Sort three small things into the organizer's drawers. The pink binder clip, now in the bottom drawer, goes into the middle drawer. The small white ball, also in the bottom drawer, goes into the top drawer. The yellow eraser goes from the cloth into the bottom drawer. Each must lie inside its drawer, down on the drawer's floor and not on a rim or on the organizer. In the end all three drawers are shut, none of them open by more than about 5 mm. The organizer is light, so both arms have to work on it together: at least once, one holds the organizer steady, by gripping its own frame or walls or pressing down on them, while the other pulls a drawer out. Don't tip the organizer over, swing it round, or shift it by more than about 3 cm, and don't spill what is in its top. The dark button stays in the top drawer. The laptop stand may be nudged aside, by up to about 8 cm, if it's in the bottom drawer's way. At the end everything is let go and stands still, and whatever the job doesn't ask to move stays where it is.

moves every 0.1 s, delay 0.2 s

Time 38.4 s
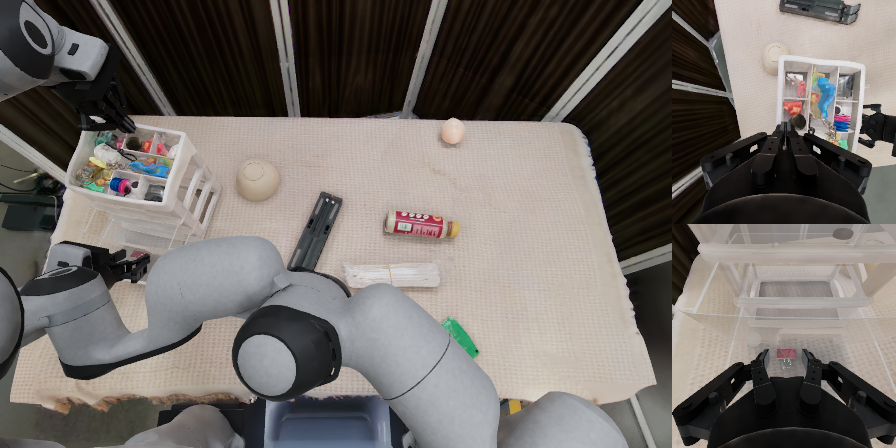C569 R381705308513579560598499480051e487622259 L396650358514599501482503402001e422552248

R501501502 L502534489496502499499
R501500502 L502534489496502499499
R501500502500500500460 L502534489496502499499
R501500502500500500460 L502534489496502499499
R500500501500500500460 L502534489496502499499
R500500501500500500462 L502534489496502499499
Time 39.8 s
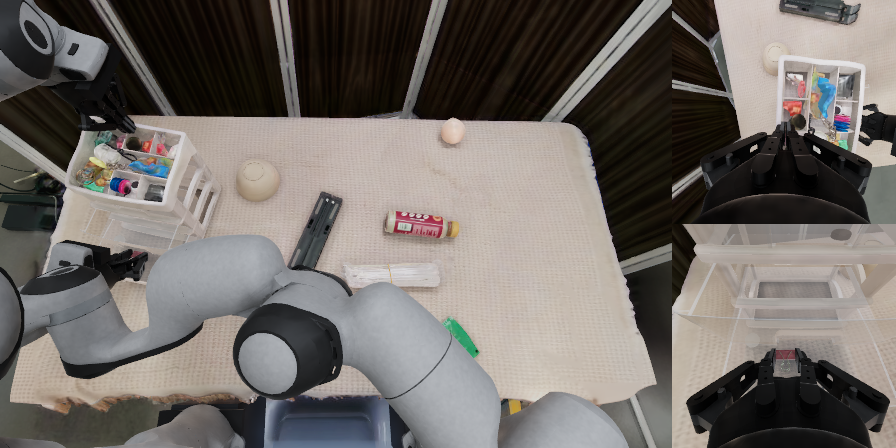C569 R381705309513579560598499480030e488621260 L396650358514599501482503402001e422552248

R502490490497500501490 L502534489496502499499
R504487487495500501490 L502534489496502499499
R505482485493500502490 L502534489496502499499
R506478484492500502490 L502535489496502499499
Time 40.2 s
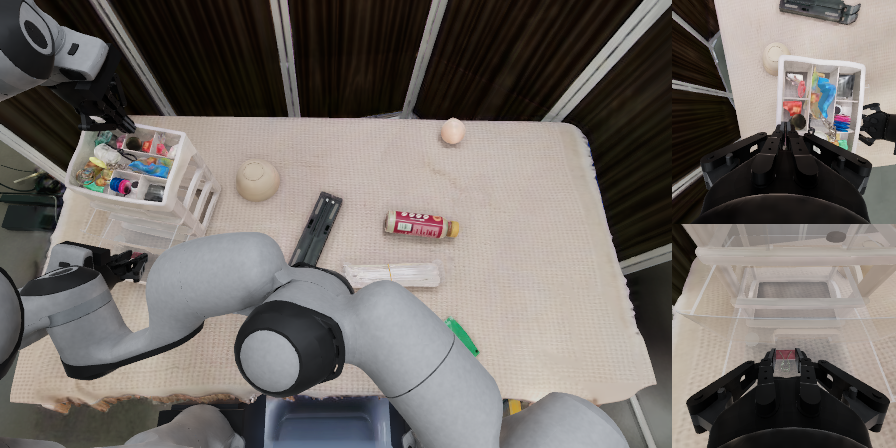C569 R382704307512580559598500480030e489619261 L396650358514599501482503402001e422552248

R507476485493500501490 L502535489496502499499
R507475485493500501490 L502535489496502499499
R508474485495500500490 L502535489496502499499
R510473485496500500490 L502534489496502499499
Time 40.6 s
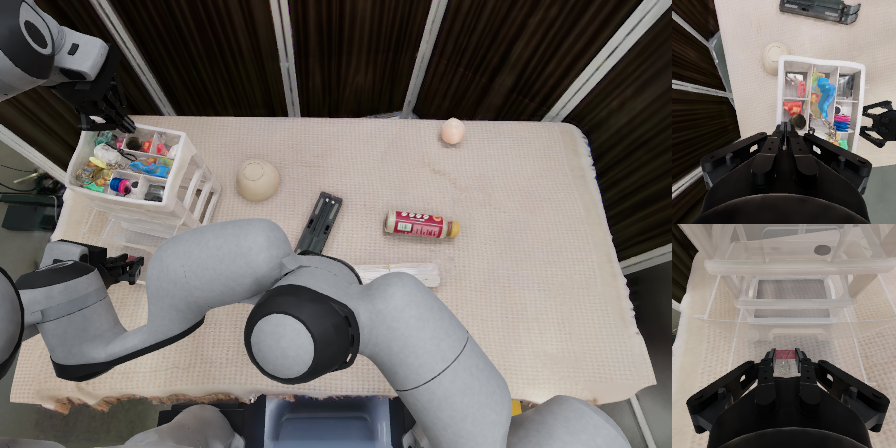C569 R383698304510584554598501480030e492614264 L396650358514599501482503402001e422552248

R512469486 L502534489496502499499
R513466488e512472504 L502534489496502499499
R514462490e513471503 L502534489496502499499
R515458492 L502534489496502499499
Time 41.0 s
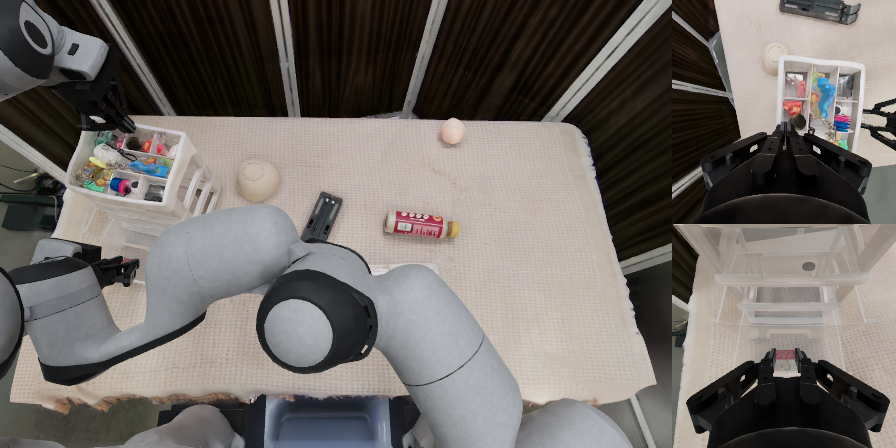C569 R385691300509586551598501481030e495608266 L396650358514599501482503402001e422552248

R514456497498501499490 L502534489496502499499
R513455501496501499490 L502535489496502499499
R511459512493501500490 L502535489496502499499
R510464520491499500490 L502535489496502499499
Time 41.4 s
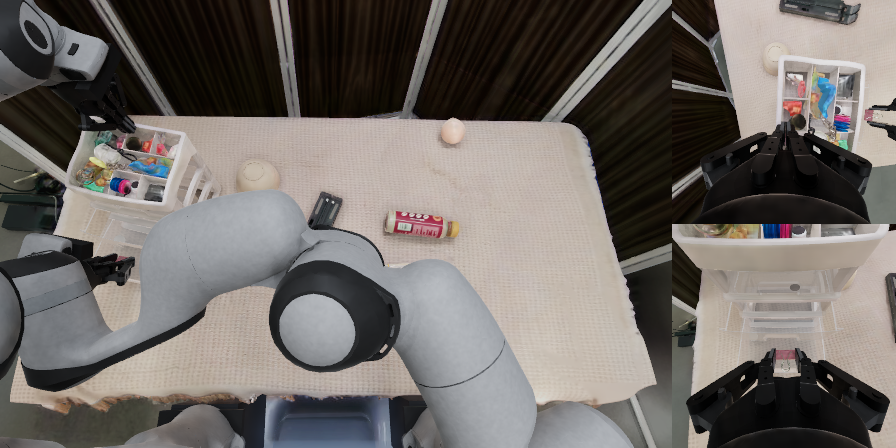C569 R388679299510586550598501479030e500601268 L396650358514599501482503402001e422552248

R509475529491498500490 L502534489496502499499
R508484534491498500490 L502534489496502499499
R505495531493498500490 L502534489496502499499
R500503527494497500490 L502534489496502499499
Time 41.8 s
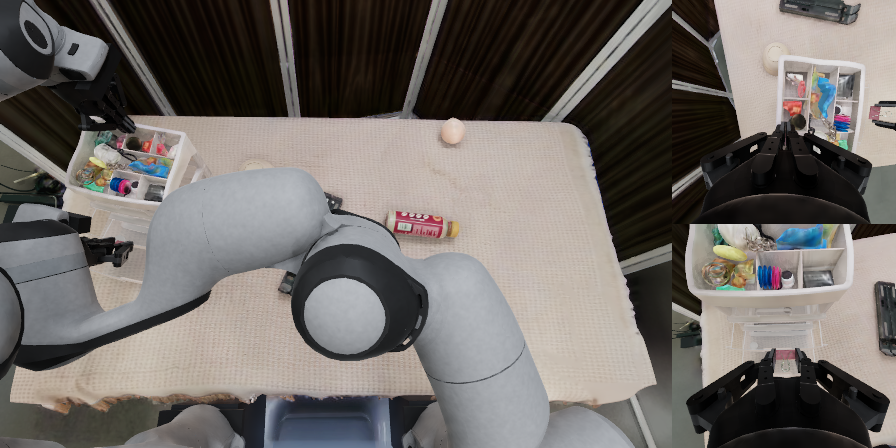C569 R392671307510589545597501477030e504597270 L396650358514599501482503402001e422552248

R495507518495497500490 L502534489496502499499
R491510512495497501490 L502534489496502499499
R489510507496497501490 L502534489496502499499
R489508504496497501490 L502534489496502499499
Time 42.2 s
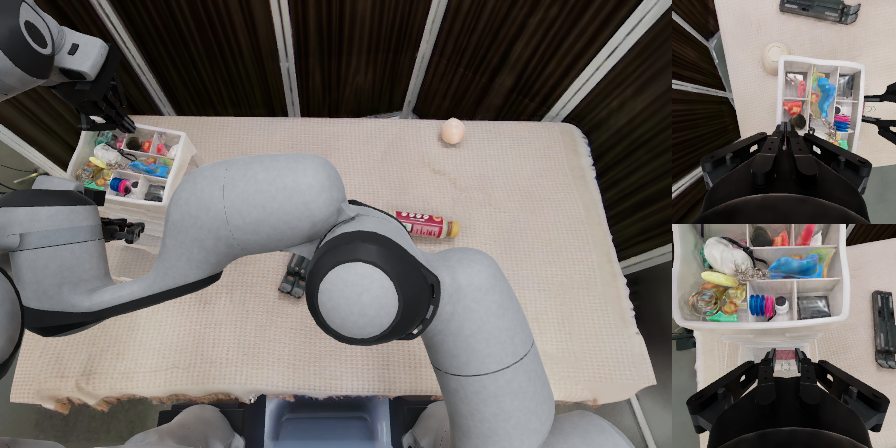C569 R395671314510590543597500477030e507597273 L396650358514599501482503402001e422552248

R489505503497497501490 L502534489496502499499
R489502503497497501490 L502534489496502499499
R489501503497497501490 L502534489496502499499
R489501504497497501490 L502534489496502499499
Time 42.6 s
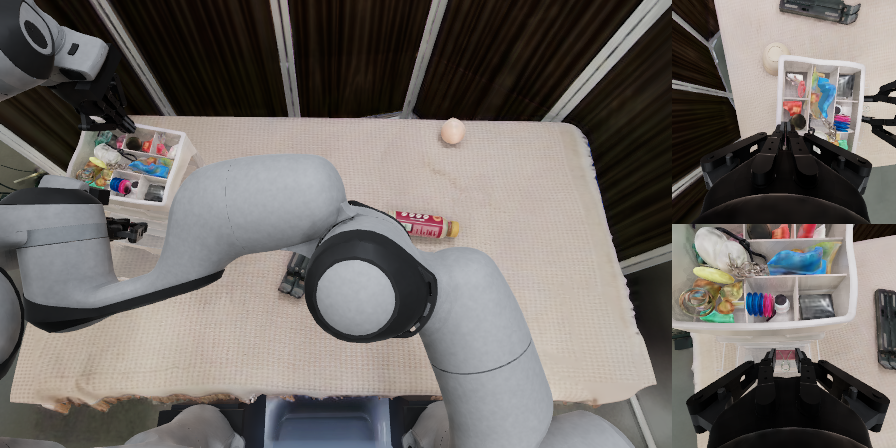C569 R395673315510590542597500477030e507598273 L396650358514599501482503402001e422552248

R489501503497497501490 L502534489496502499499
R490501503497497501490 L502534489496502499499
R492501501 L502534489496502499499
R495501500 L502534489496502499499
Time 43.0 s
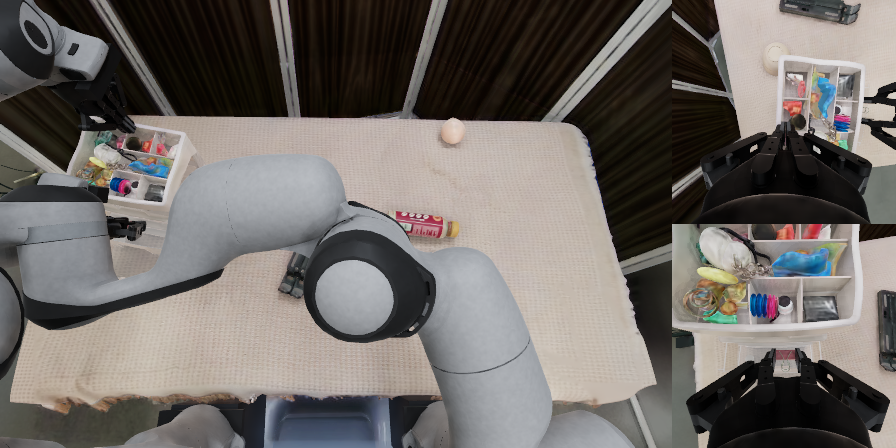C569 R394673316509591541598500479030e506599273 L396650358514599501482503402001e422552248

R497500499 L502534489496502499499
L502534489496502499499
L502534489496502499499
R501498500 L502534489496502499499
